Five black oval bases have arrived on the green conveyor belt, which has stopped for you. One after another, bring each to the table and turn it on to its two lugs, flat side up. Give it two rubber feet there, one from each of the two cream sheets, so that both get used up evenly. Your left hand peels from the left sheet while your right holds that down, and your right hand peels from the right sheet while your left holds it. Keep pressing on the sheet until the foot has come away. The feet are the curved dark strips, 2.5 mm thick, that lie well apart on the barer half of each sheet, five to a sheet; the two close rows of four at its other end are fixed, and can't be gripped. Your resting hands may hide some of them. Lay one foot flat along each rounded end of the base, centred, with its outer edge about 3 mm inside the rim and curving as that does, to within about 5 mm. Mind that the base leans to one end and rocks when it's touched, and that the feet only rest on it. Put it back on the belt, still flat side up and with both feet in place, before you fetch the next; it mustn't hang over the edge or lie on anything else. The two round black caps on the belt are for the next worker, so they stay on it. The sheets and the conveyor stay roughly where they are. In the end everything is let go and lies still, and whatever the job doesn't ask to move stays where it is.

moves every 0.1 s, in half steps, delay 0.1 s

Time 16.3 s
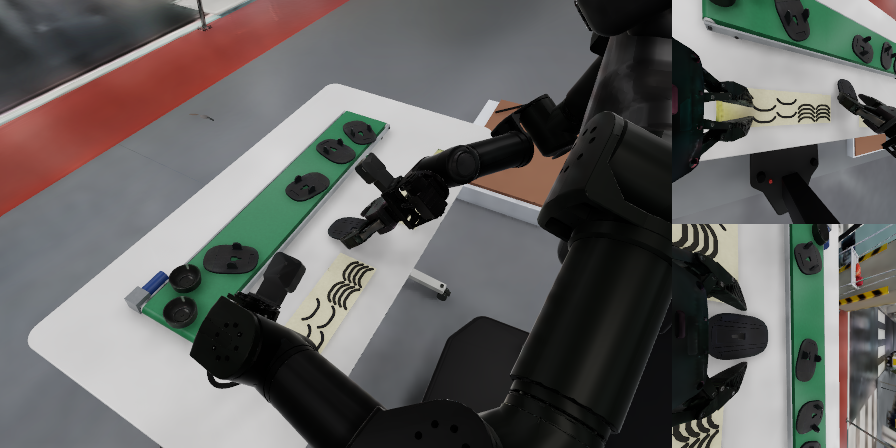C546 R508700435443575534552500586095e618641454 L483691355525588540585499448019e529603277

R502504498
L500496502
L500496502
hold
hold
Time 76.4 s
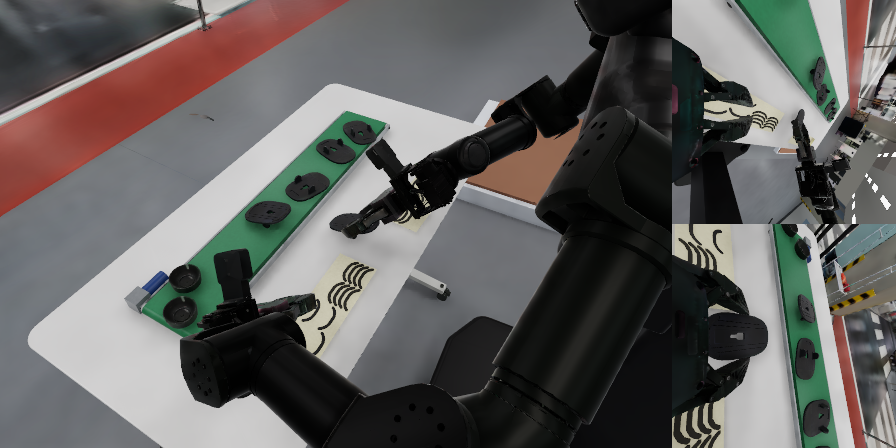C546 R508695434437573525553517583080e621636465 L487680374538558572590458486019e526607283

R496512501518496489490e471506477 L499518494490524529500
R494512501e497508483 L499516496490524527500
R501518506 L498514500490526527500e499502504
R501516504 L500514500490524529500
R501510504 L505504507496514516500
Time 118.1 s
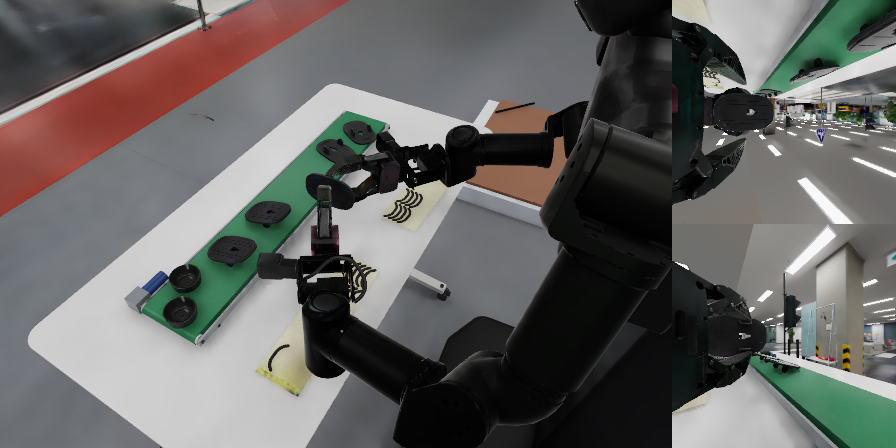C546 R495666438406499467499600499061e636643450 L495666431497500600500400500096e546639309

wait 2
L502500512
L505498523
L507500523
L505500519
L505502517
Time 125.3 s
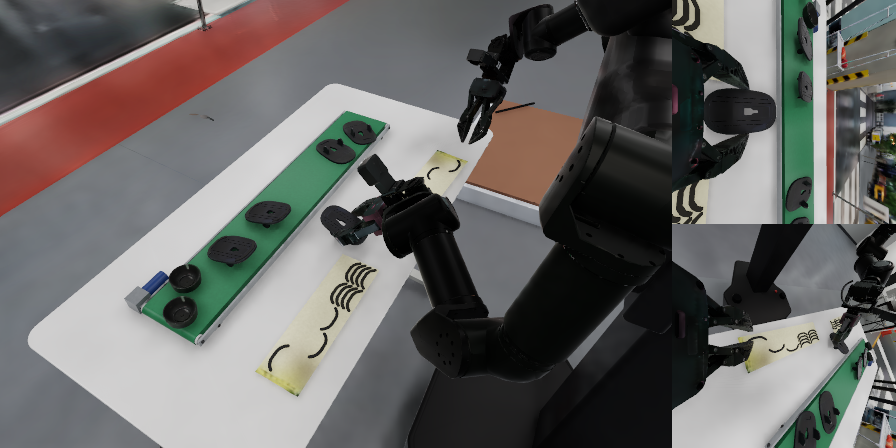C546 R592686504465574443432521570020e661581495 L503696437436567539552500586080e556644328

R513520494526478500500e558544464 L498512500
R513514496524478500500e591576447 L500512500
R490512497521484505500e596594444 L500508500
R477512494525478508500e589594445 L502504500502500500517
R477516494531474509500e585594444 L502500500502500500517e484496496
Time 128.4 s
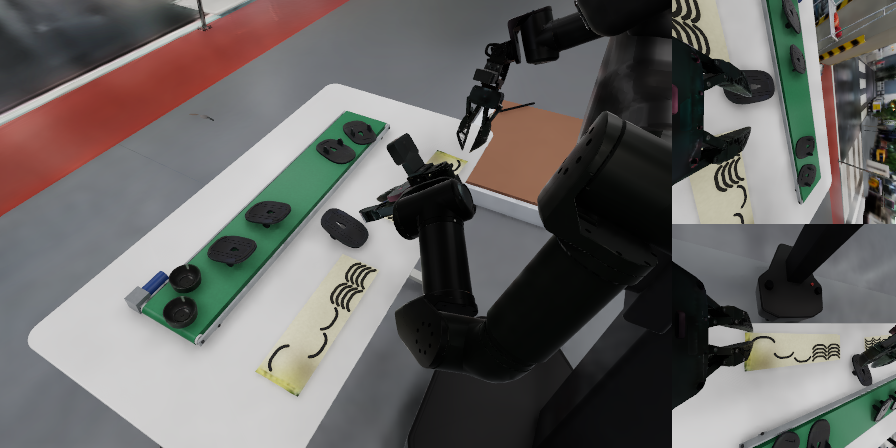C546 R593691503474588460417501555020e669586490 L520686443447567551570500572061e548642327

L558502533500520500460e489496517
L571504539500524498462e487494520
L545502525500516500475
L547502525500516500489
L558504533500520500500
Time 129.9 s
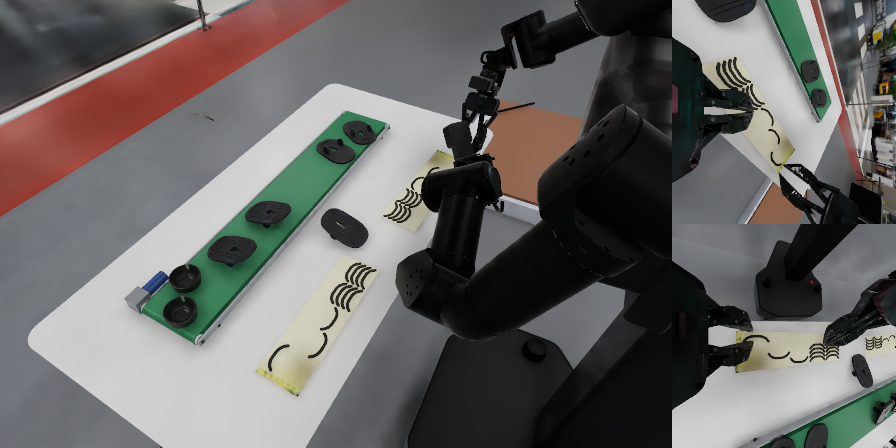C546 R590695499474588460417501556020e666584492 L561690465477568569595500531000e545639343

R496510489 L530518515500520500500
R492514489 L530530517498530500500
R497516491e471476518 L519532511498534502500
R501514496500500498500 L507528505498534502500
R504514499 L498524500500520502500
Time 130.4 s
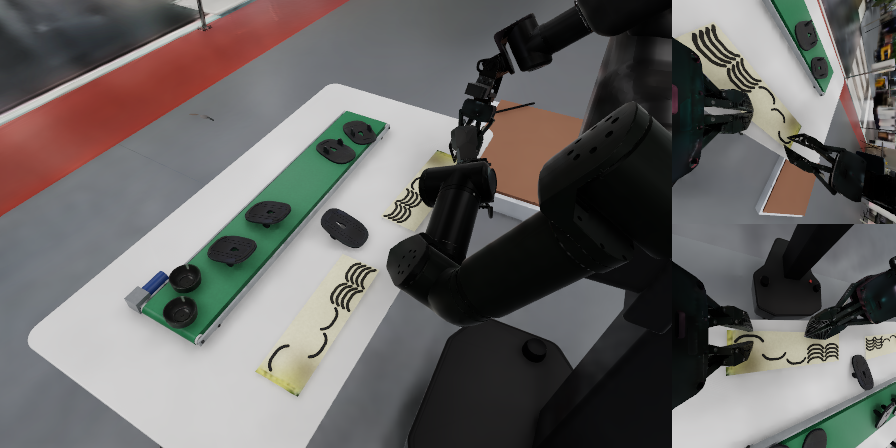C546 R588698496474588460417500556020e661581495 L570695469495569572600499507000e542636347

R504512499 L494518501
R508514499e487496506 L504516499
R508516499e494504501 L502516498
R509512497500502500490 L506510499
R509506497500502500489 L507508497
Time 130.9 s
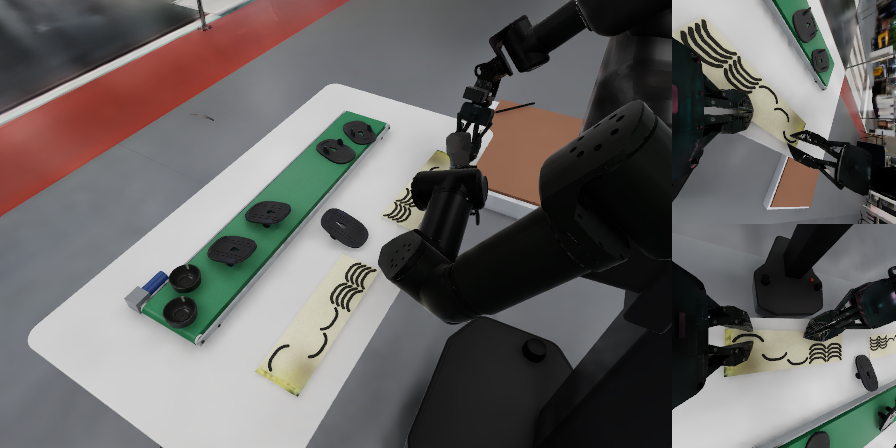C546 R587700497474588461417500556019e656579497 L568699470498568573600500502000e539635347

R506502499500502500489 L507508495
R504504499498500498494 L507508495
R504504501498500498491 L507508495e495496505
R506504499500500498494 L507508495e495496505
R508498499 L505506495
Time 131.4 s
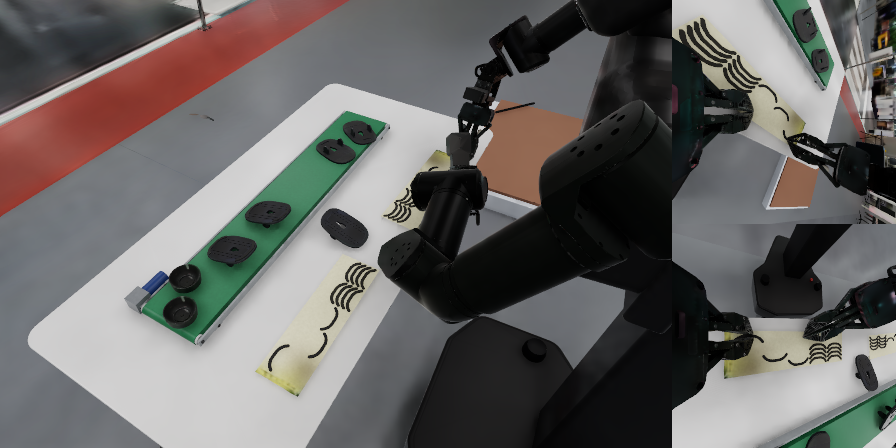C546 R587700496474588461417500556004e656579497 L568699470498568573600500503000e539634347

R508494499 L505506495
R502486500 L503508494
R498478502 L501508494
R495470503 L499506496
R495466503 L499506496
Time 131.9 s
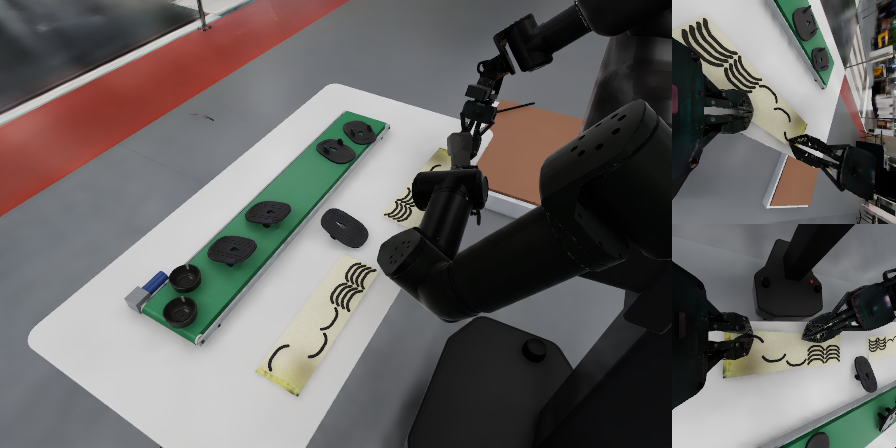C546 R589697496475588461417501556004e662580495 L569699470499568573600500502000e538634348

R495464505 L499506496
R495468505 L497506495
R495474507 L497506495
R494468501 L499492504
R496462501 L500476510
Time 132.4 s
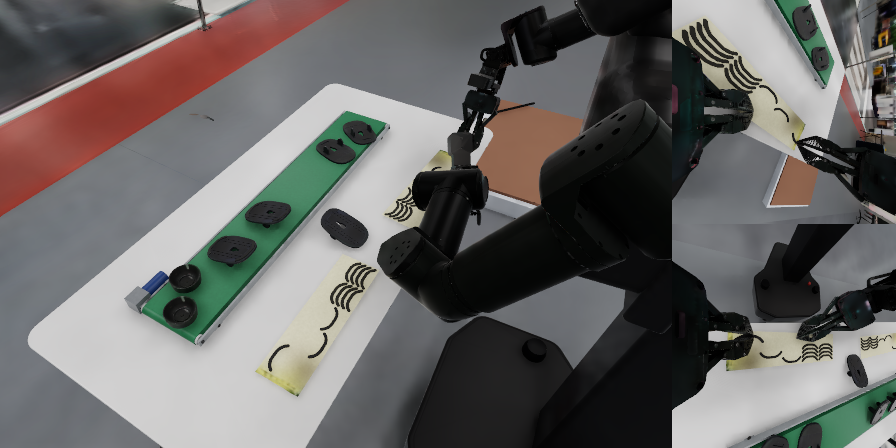C546 R589691496475589461417501556004e668582491 L569699470499568573600499502000e538634348

R494474501 L500478512
R493488503 L500480514
R498496502 L498484512
L497484510
L497484510
L497484510
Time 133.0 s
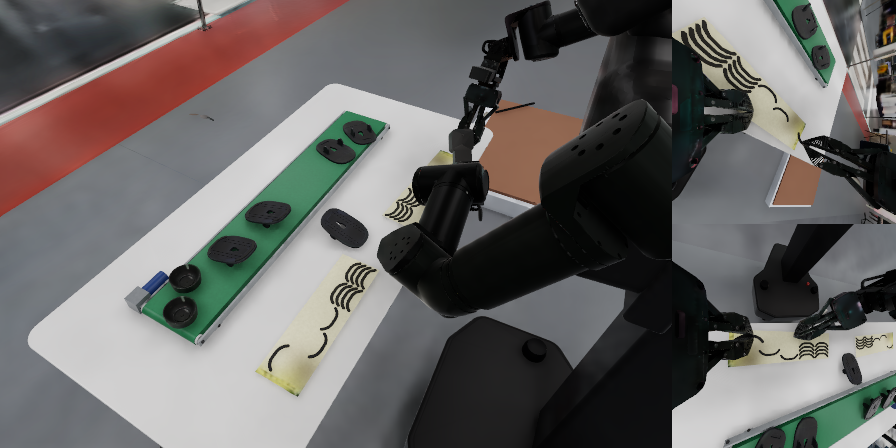C546 R588686496474588461417501556004e671583489 L570698470499570571600500501000e538634349

L499490508
L499494506
L499494504
hold
hold
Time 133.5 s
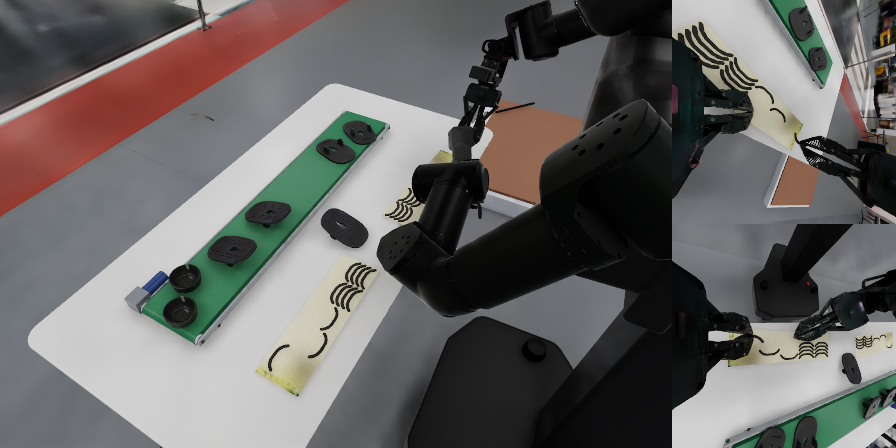C546 R588686496474588461417501556004e671583489 L570696471499569572600500502000e538633349

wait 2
R490494488500500502497 L499472496498502500519
R479488477501498504497 L495442493496506501519
R470490469 L473444478498506502517
R469496467504498503497 L456464459498504502507
R469500465502498502497 L450480444496504501500
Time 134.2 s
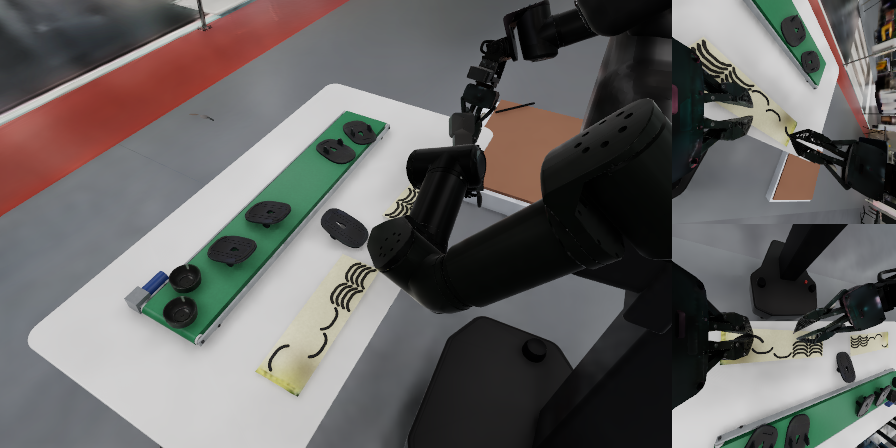C546 R584684492472588462417498556004e671583489 L567687468501571571600500498017e533630348

R471502463501498504497 L454484446498506502500
R473504465 L452496444498506502500
R475504466 L451502440496506501500
R483502477 L469502463
R483502477502498502497 L467500463
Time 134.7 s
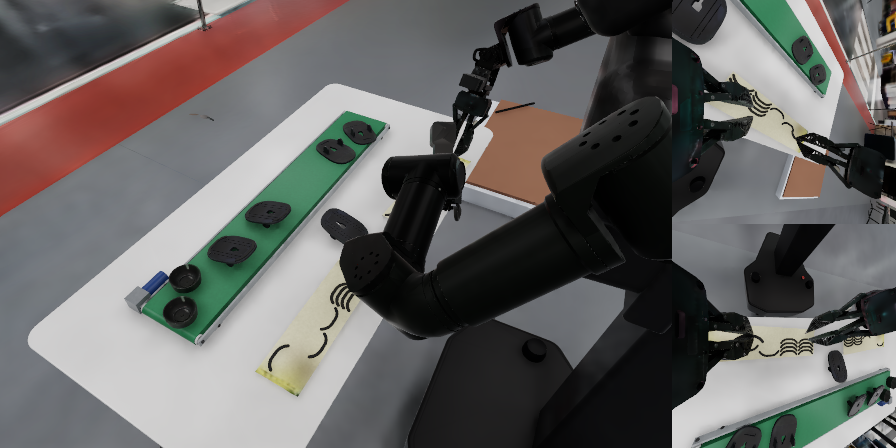C546 R577685485471588463417496556004e668582491 L555685454503572569600501494018e523626335

R476504472 L463502450498504500500
R473502465502498502497e473484516 L449504439496504501500
R483502477 L469500465
R488506474 L471502463498504500500
R480506471502498500497 L465502452498506500500
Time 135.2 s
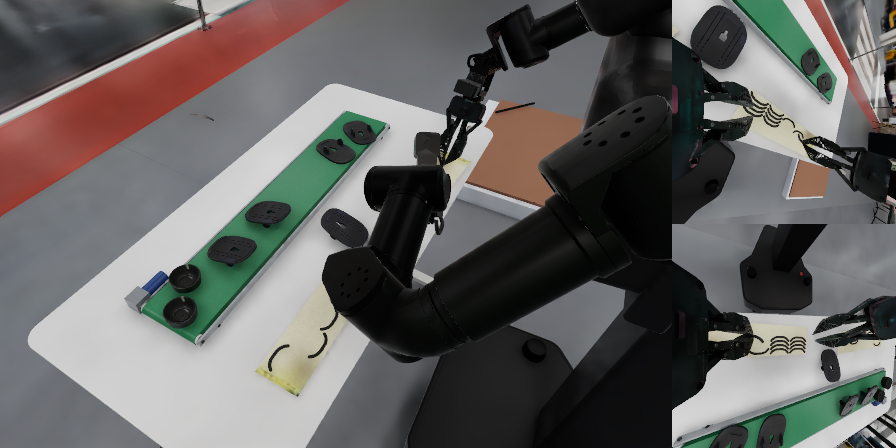C546 R572685479469588464417493555004e664580494 L547686444504574568600501492018e519621325

R475504464 L447506439495504503500e489476438
R488504474 L470502461e498488461
R488504476500498502497 L472502461498502500500
R480506473 L467504450498506500500
R477506464502498502497 L449506439
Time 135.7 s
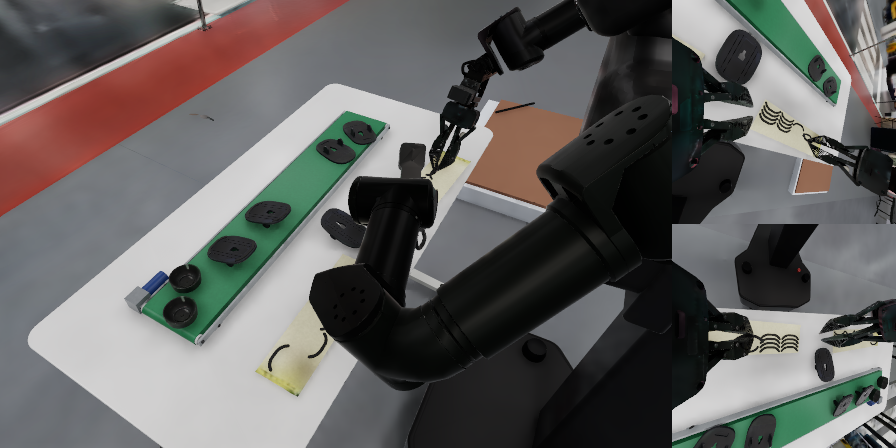C546 R566685473467588465417491555004e658578497 L537685433507575566599501487018e516616313

R488504476 L470504461498502500500
R490504474 L472504459496504499500
R480506473502500500497 L465502450496506499500
R475506464 L447506439
R488504474 L470504461498502502500
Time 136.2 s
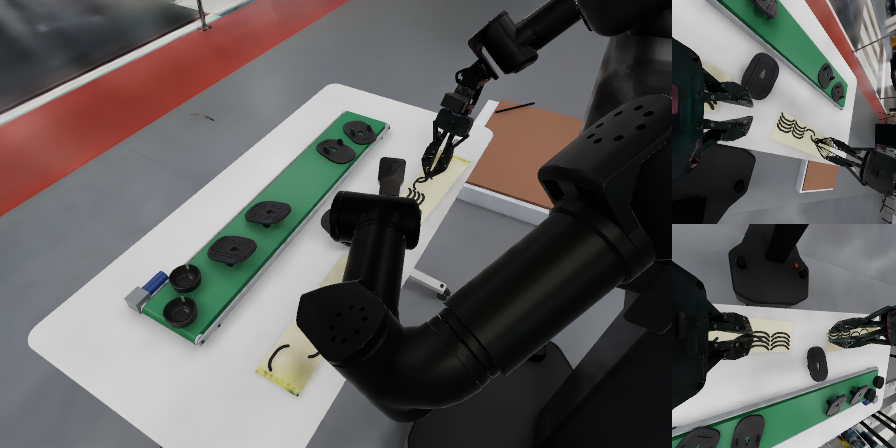C546 R560686468466588466417489555004e651576499 L528686422509576564599501484018e515609303

R488504476502498502497 L472504459496504501500
R480506473 L465502450496506499500
R475504464 L449506439e513476453
R485504477502496500497 L468506461498502500500e511490469
R486504476e479508503 L470506459496502499500
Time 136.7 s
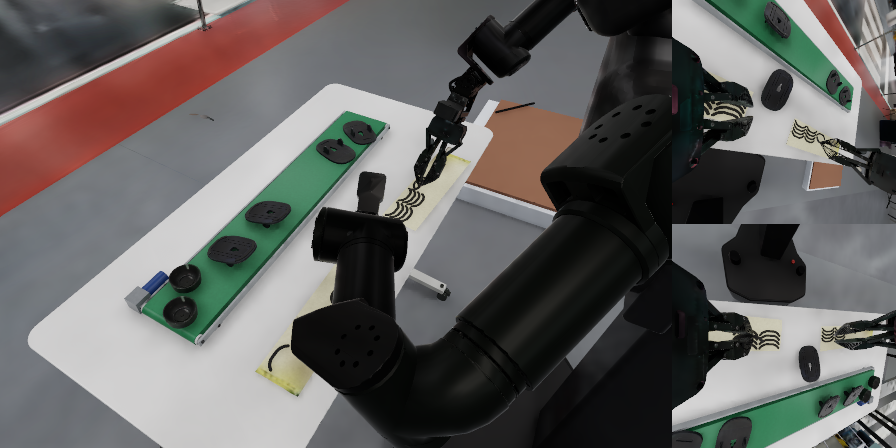C546 R554686461464587467417487554004e641575502 L518686410511577563598502480018e516602292

R480506471502498502497e473510504 L463504450496504499500
R474504462 L447506437496504501500
R488504476 L468504459
R485504477502498502497 L468506459
R480506473 L463504450498504500500
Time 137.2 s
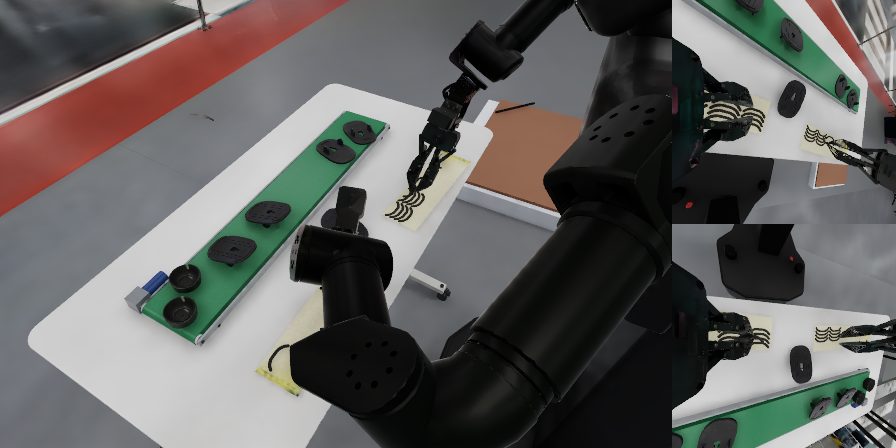C546 R549687455463587467417484553004e634575502 L509686399513578561597502477018e518597286

R477504462 L447508435494504501500
R486502476 L466506458
R483504479502498502497 L468504461
R478506474 L463504450498504500500
R475506466502498502497 L448508433494504501500
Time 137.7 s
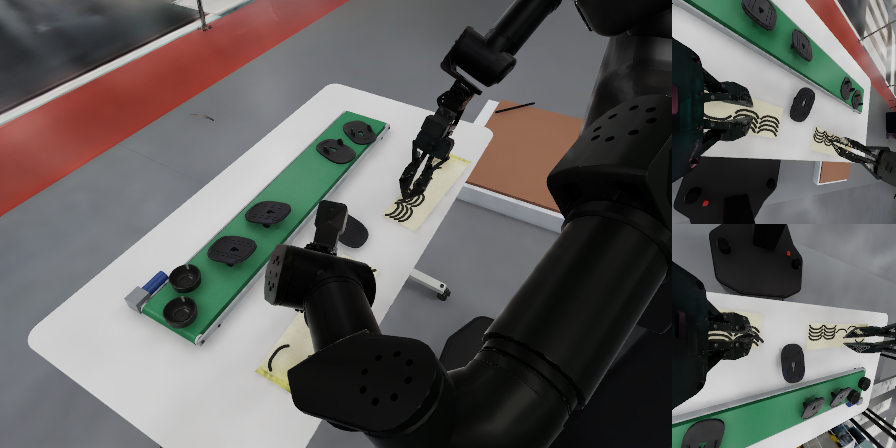C546 R544687450462587468417483553004e627576502 L502686390515579560597502474018e520594282

R485504479 L466506456
R485504477 L468504459498502500500
R478506474502500500497 L463504450498504500500
R473504467504498503497e463518492 L447508435494502501500
R485504479e481516495 L468504459
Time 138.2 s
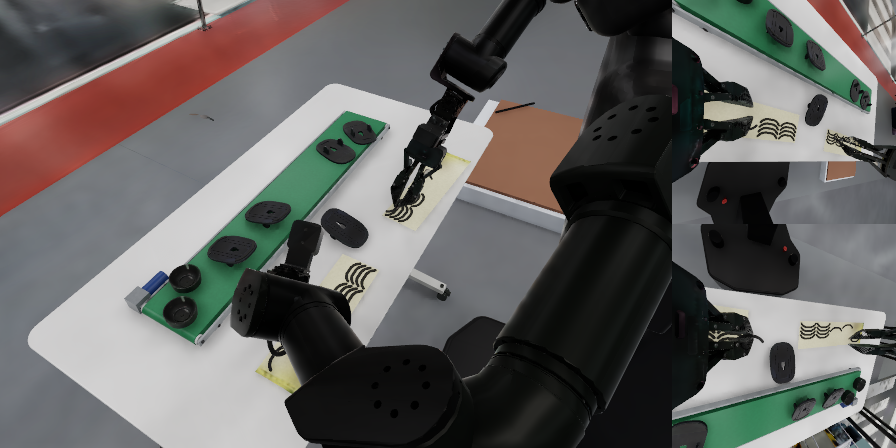C546 R538687442460586469417480552004e617577501 L490687376516581557595502470018e521591278

R484504473 L466504458498502502500e507504493
R477506468502500502497 L462504448498504500500e507504493
R471504465 L453506438496502499500
R472506461502498502497 L453506440494504501500
R462506458503498505497 L453504440494506501500
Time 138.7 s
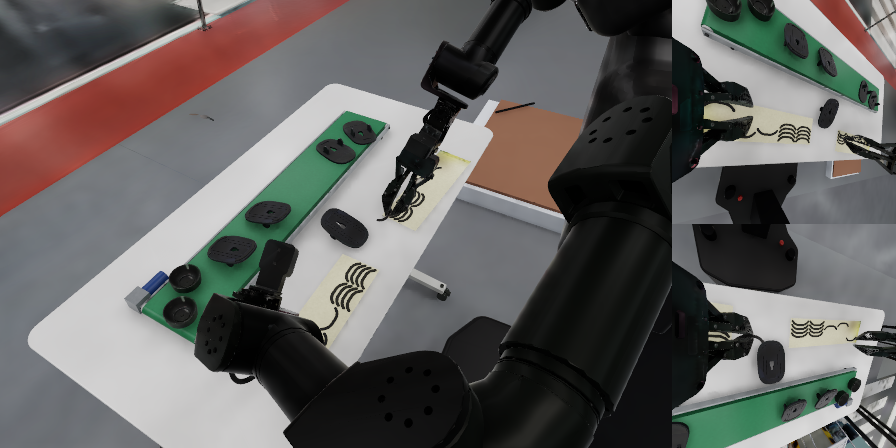C546 R532688435459586470417478552004e609580499 L481688364518582554594501466018e522591277

R466508458 L457502451496506501500
R471508465501498504497 L464504460496506501500
R477510476503498505497 L473504467496506501500
R483514479503498505497 L474502472496506501500
R486514486 L481502477496506501500
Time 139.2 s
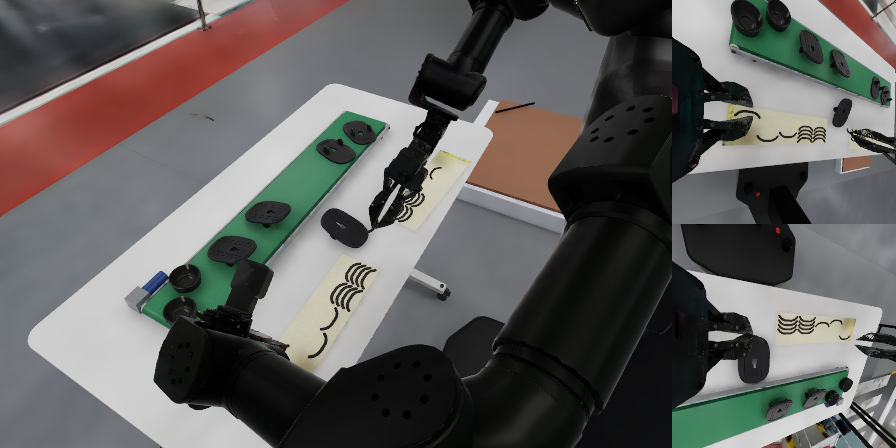C546 R524689427455585472418473550004e599583495 L472688353520585549592501460018e521592279

R490516488502498502497 L483502481496506501500
R491516493503498505497 L488504484496508501500
R493518495e497522493 L488504486496508501500
R498514498e503518496 L493502493
R500512498 L493504493496502499500
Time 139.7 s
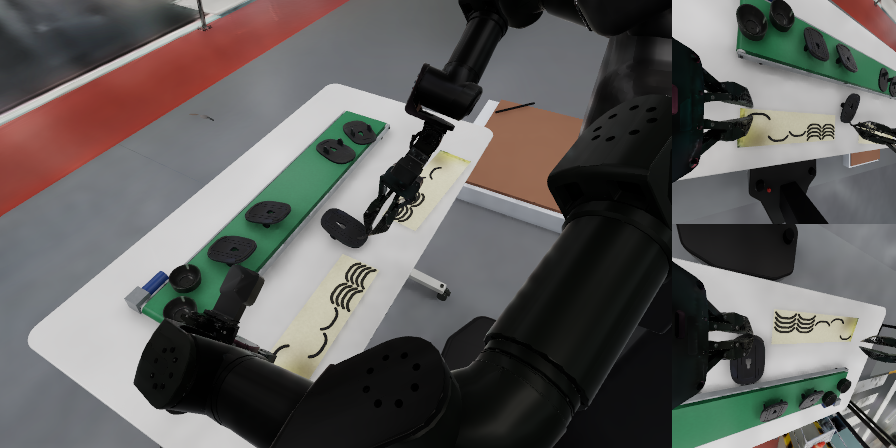C546 R521692426453584473418470548004e596587493 L468689349522586545589501455018e519593281

R498514500 L494506489496506499500
R498514500 L495504491
R500514500 L497508491496504499500
R500516500 L499514494496506499500
R502514500 L501512496
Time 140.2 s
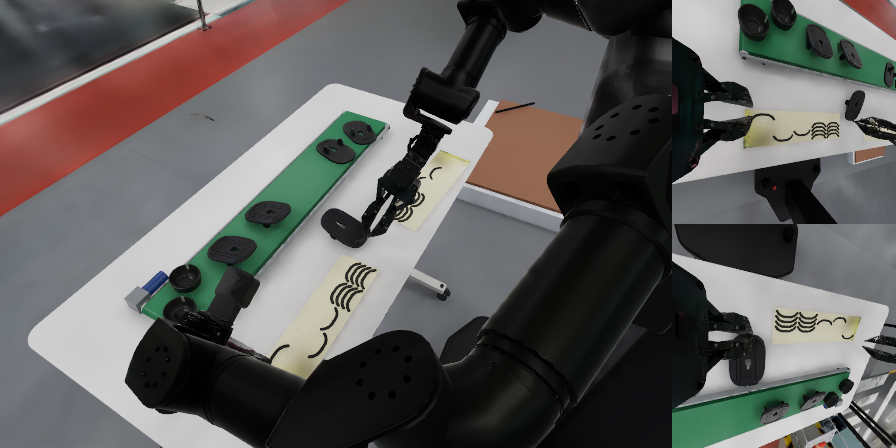C546 R520695426453584473418470549004e596588493 L467690348524588542587500451018e518594283

R502510498 L501506496
R502506498 L503504496
R503504496 L505504497
R503504496 L503504496
R502504498 L503504496
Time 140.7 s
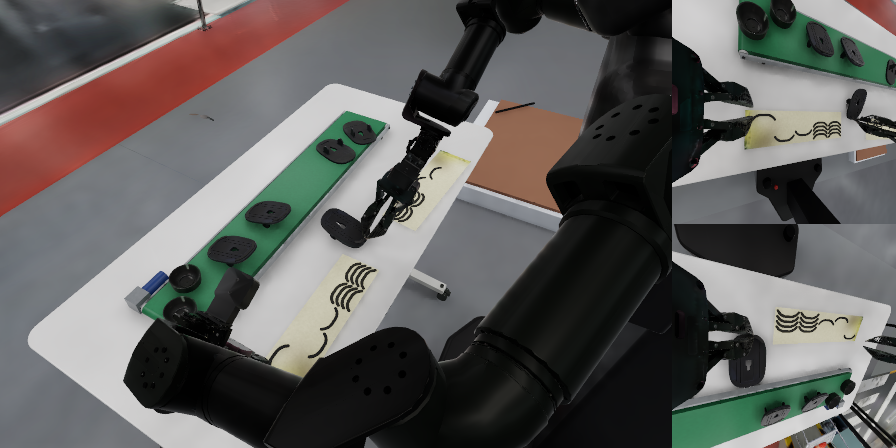C546 R520696426453584473418470549004e596589492 L466690348524588542587500450018e518594284

R502502500 L502502498
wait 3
R498504500500502502497
R496506501
R493508503
R491506505502502500497
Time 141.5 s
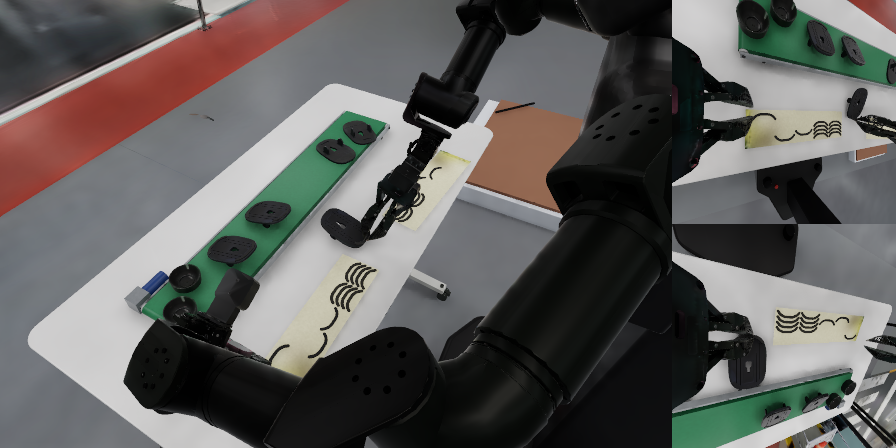C546 R519697426452584473418469549004e596590492 L466691347524588541587500450018e518594284

R496504501
hold
hold
hold
R495500503
R493502503
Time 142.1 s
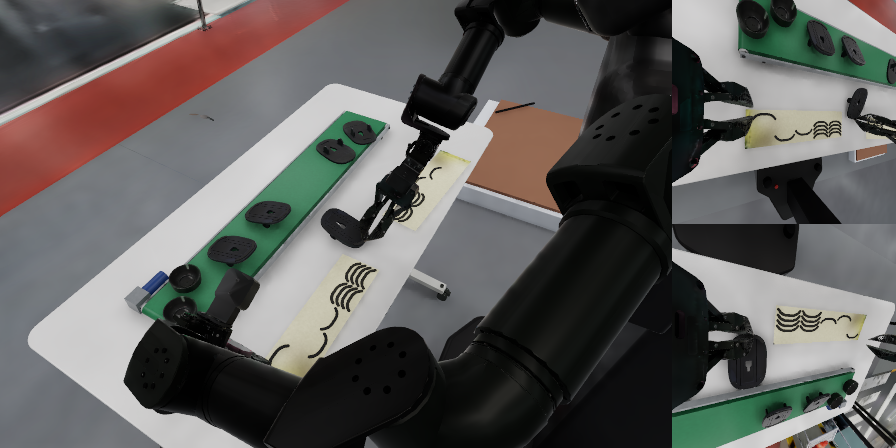C546 R519698426452584474419469549004e595590491 L466691347524588541587500450018e518594284

R496502501498502500514
R498500498498500500513
R499472492500500500511
R496444485500500500505
R476448462496500501500
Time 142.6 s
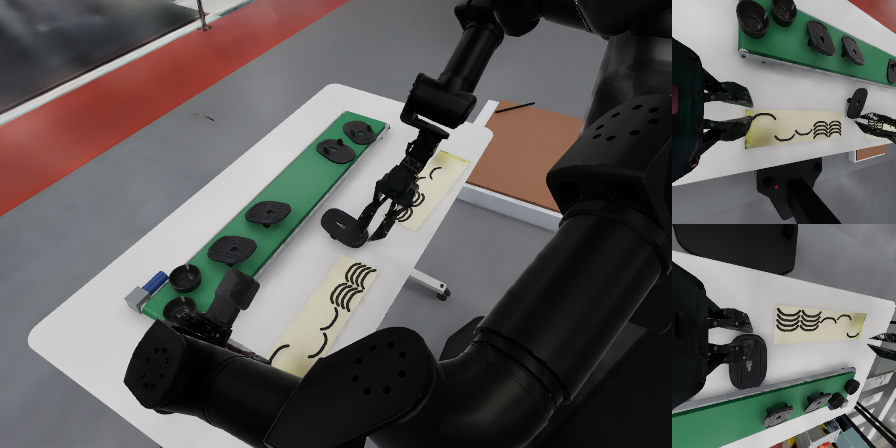C546 R519696426453585474419470550015e594590491 L466691347524588541587500450018e518594284

R460472447491502503500
R457488437488504500500
R476494460492504499500
R472496461494502501484
R465502450490502498484e476532472
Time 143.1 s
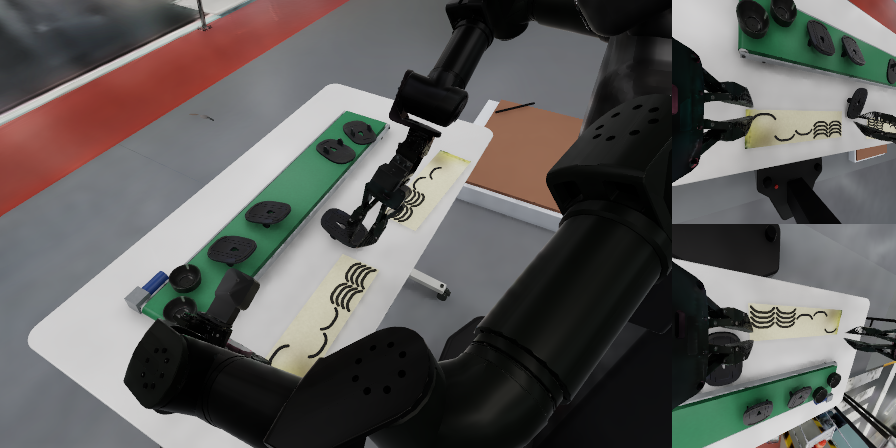C546 R511690414452583470420474554014e588591487 L466691347524588541587500450018e518594284

R457502435488504498490e471538463
R472502459492504499500
R474500460492502499500
R465502450490504498500
R457500435488504500500
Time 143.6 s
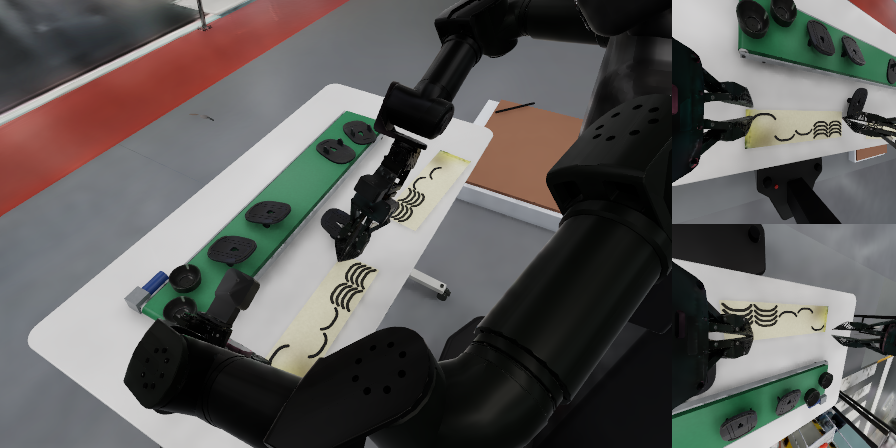C546 R503690402453581465421479558000e582597480 L466691347524588541587500450018e518595284

R474500460492502501500
R474502462494502499500 L505504507
R465502450492504499500 L512508512
R458500433488504498500 L514510516
R474502460492502499500e491526468 L509506509
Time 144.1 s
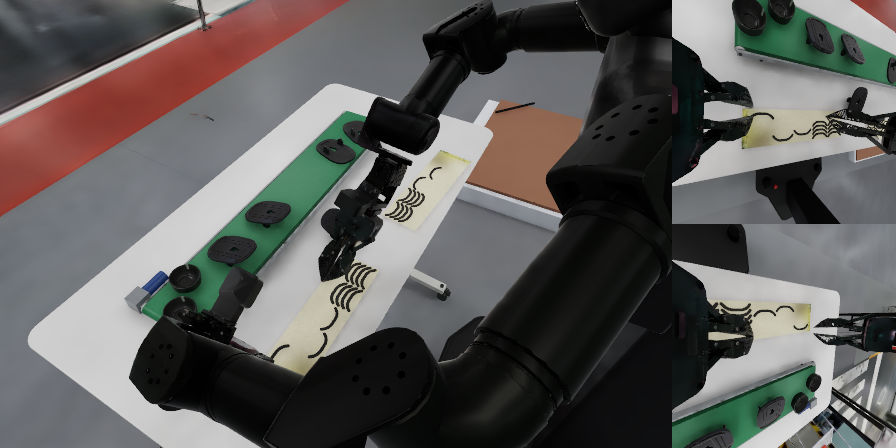C546 R495690391452578460423483561000e576601472 L468691349524588541587500450018e518595284

R474504462490502498500e495530469 L508508511498502502500
R467510450486506498500 L513514518
R467508450488504498500 L515512521
R479520464488504498500 L512514514
R481530477486506498500 L508516511
